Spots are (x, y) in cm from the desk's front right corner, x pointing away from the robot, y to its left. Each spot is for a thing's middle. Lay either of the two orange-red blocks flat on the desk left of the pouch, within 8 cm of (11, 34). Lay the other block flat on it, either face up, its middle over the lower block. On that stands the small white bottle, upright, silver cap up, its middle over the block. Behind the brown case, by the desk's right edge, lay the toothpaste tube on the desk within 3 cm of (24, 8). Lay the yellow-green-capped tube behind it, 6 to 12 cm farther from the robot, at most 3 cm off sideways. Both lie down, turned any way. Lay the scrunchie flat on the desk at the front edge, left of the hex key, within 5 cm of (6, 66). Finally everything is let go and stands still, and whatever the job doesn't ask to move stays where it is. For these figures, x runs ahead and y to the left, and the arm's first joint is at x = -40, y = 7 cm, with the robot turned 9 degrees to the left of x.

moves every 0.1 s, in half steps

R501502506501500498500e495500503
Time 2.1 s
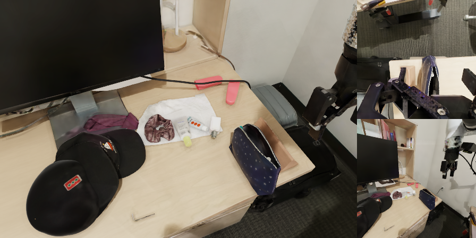C553 R571597316507598480405500467088e630506231

R502510522504504491500e484498517
R504520548508506482500e466496535
R506534579514510472500e443496562
R501548611519514462500e424500591
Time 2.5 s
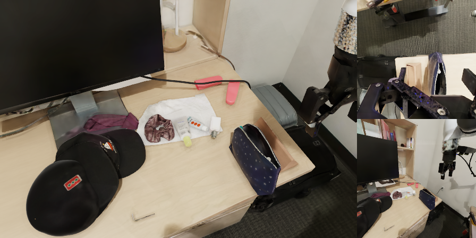C553 R573600322514598485405509470088e626506234

R493564636522516457500e411506621
R481582655525516459500e408518651
R468598669524514463500e412534675
R454614677526514471500e423552693
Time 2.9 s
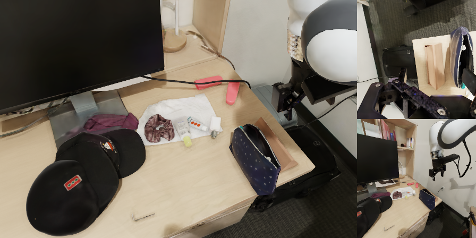C553 R571611342533594497408532479088e616508252

R440628680526514479500e440572705
R425636678525516492500e465592711
R414640674524520506500e491608709
R409636669524524521500e513622699
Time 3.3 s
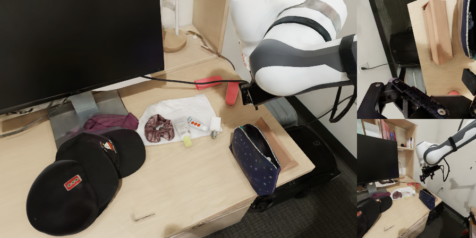C553 R563631365539592508409540489088e610518278

R409624663522528531500e533632681
R416606657522534540500e551638662
R427586652519538545500e562638639
R442568645518542547500e567634617
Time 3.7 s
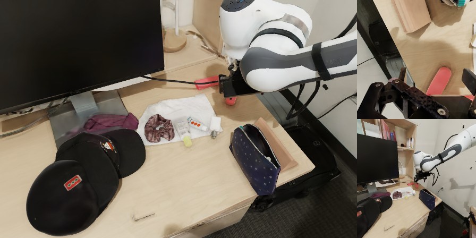C553 R552646387525596515403524506088e616535300

R458550634516542546500e565624595
R472536616514540540500e558610574
R482524593510534532500e547590554
R486514566506524523500e532566535
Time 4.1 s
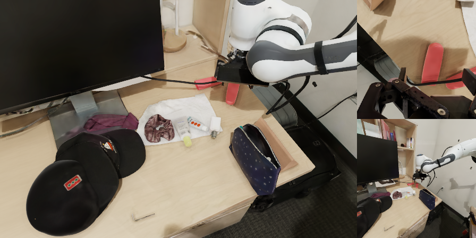C553 R549652402510598519403505524088e624549310

R487506540504516516500e518540520
R489500521502508508500
R491496513503506503500
R496494507
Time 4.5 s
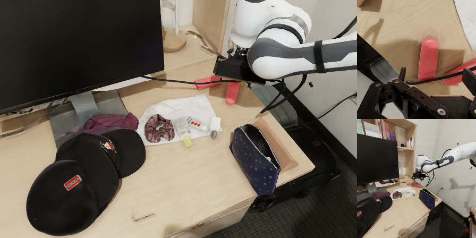C553 R548653405506598519404501528088e626553313

R498496507
R500496506
R501498506
R501500504
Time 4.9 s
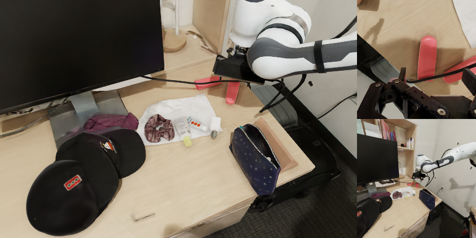C553 R548652406506598520404500529088e626553313

hold
hold
hold
hold
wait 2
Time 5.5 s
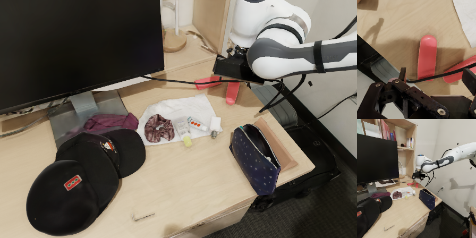C553 R548653406506598520404500530088e626554313

R503518503500498500470
R505538505500498500470
R507564511498498500473
R508584515500498500483
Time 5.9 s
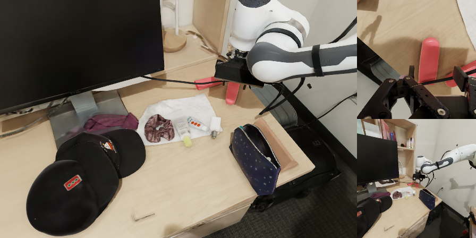C553 R549657406507598519404501529061e626556314

R504578517500498502493
R499564519
R496542517
R496526517
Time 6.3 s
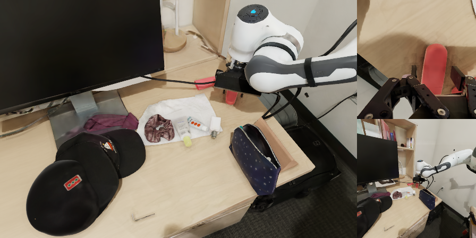C553 R549667407506598518404500529058e625562316

R498518515
R500516515
R499512513
R499510511
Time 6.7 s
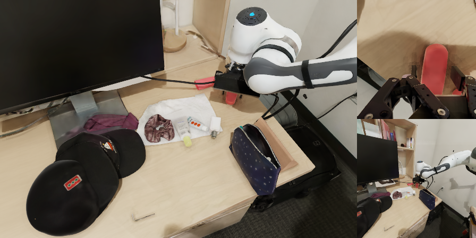C553 R549669408506598518404500529058e625564316

R500506508
R500504508
R500502508
R501502506
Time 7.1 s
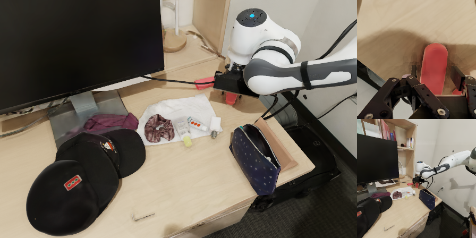C553 R549670409505598519404500529058e624564317

hold
hold
R502496500
R502494500
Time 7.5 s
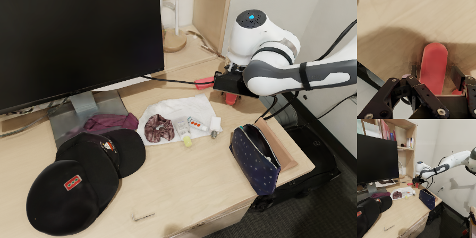C553 R549670409505598519404499529058e624564317

R504494499
R504496499
R503496497
R503496497
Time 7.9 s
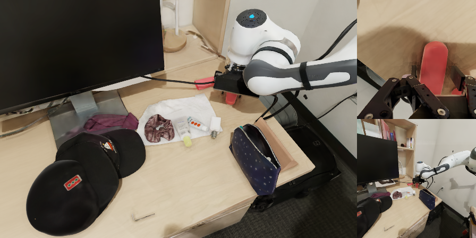C553 R549670410505598520404500528058e624564317

R501498496
R501498496
R500500494
R500500494
R500502494
R500502494
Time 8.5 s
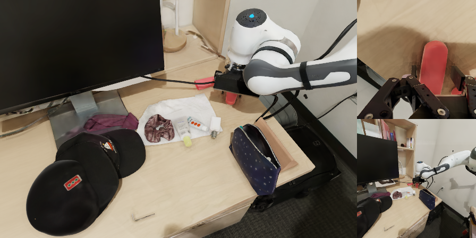C553 R549669410506598520404500528058e624564316

R501500496
hold
hold
hold
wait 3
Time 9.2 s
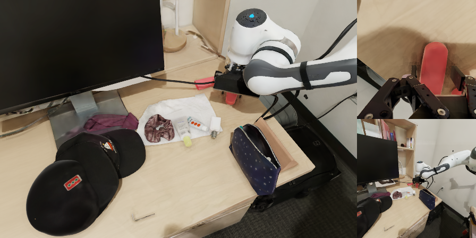C553 R549669409506598520404500528058e624563316

R502500500500500500467
R502500500500500500467
R500500500500500500471
R500500500500500500481
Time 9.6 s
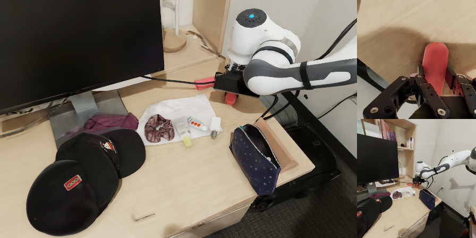C553 R549669409506598520404500528038e624563316

R500500500500500500488
R500500500500500500488
R500500500500500500488
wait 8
R502494477494500501490
R503488456488500503490
R494474427479496505490
R486462411473492507490
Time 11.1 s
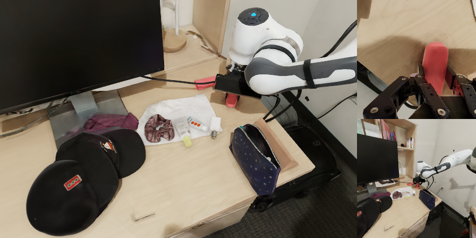C553 R549668403504599514404500528038e626561316

R450444401481480507490
R419430399493468504490
R393426387502460501490
R382424377506454500490
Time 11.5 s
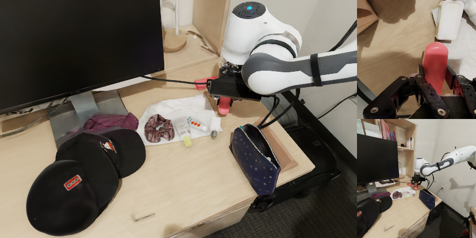C553 R536660388499600509401498513038e626555313

R387428370508452500490
R393434370510452499490
R408446364512450499490
R415458360515450500490
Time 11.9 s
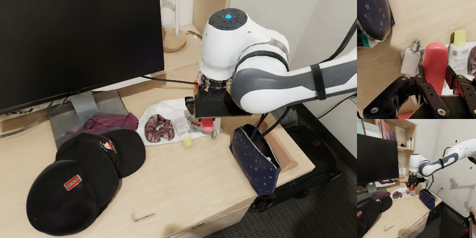C553 R520652365498600510401499489038e623548310

R438480353517450502490
R453498347516450504490
R473516344516450506490
R485524343514452507490
